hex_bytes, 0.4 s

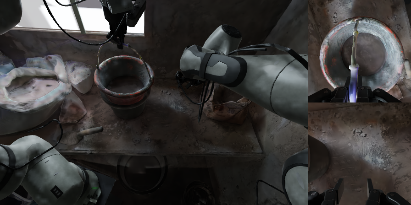R 175 589 523, -19 96 21, 98 20 0, 41. L -114 397 559, 2 100 7, -30 7 -95, 13. Camera 847, 4 82 57, 100 -5 0

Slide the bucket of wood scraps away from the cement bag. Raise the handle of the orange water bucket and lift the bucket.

80080080080080080085780482B8EA7FE7FF802FF9
